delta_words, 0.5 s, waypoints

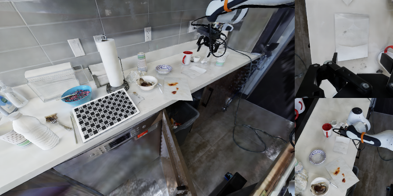R 395 285 808, -12 98 17, -55 -21 80, 87. Camera 451, -3 65 76, 100 5 0

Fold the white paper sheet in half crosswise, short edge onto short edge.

R away 2 tipaway 0 open 1
